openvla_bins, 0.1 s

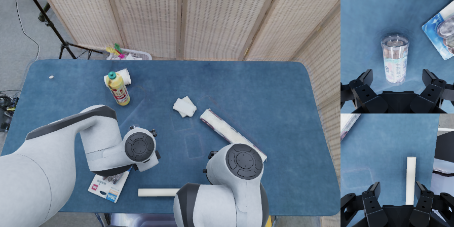R 138 211 694, 0 37 93, 1 93 -37, 60. L -128 101 809, -17 7 98, -89 41 -19, 85. Camera 877, 0 -37 -93

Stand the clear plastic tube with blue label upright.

128 128 128 128 128 128 181 128 129 133 128 128 128 255
